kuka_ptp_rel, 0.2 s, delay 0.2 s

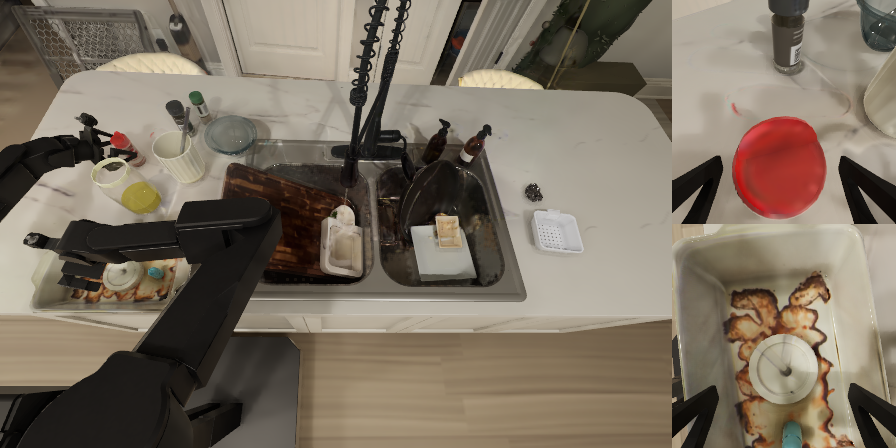R joints -63 10 90 -110 -62 -14 68, 405 122 119, 5 43 -90, 99 -10 0, 99. L joints 56 -26 -47 37 44 -37 -23, 786 213 73, 62 -54 -57, -66 -75 0, 89. Torso joints 15. Base. Camera 190 -409 792, 44 -3 -90, 0 -100 4

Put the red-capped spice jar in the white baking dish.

R: GRIP(100.0)
L: GRIP(45.4)
